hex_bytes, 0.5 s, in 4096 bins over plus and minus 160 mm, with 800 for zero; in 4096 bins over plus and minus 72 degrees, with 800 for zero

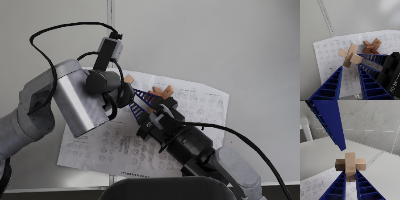R -49 1007 222, -74 9 67, 67 0 74, 19. L -78 952 222, 18 93 31, 95 -9 -29, 35. Camera 1129, 0 98 20, 100 0 0

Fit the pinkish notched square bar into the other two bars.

800800800800800800FFF85F86C8358F071742CA70
